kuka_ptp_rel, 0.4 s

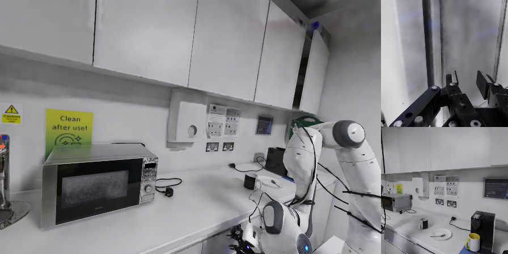R joints 31 25 37 -137 -102 121 60, 321 423 -69, 79 1 -61, -61 -1 -79, 33. Camera -119 965 501, 86 -50 -10, -49 -86 12

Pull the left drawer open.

PTP_REL {A1 -0.91, A2 0.23, A3 0.90, A4 0.01, A5 -0.10, A6 -0.30, A7 -0.25}
GRIP(32.7)
